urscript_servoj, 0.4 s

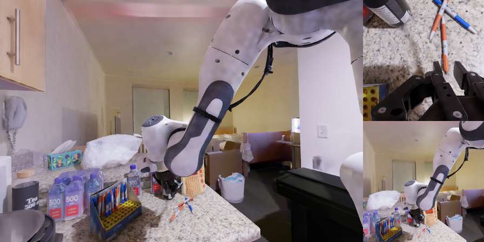R joints 21 6 -20 -136 -46 150 -60, 556 -45 124, 26 -41 -87, -96 -23 -18, 24. Camera 113 326 417, 70 -71 1, -71 -70 -2
servoj([0.3707, 0.1030, -0.3556, -2.3770, -0.8088, 2.6109, -1.0435])
rq_move(183)

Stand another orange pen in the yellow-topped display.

servoj([0.4402, 0.2599, -0.3538, -2.2950, -0.9537, 2.4847, -0.9063])
rq_move(185)
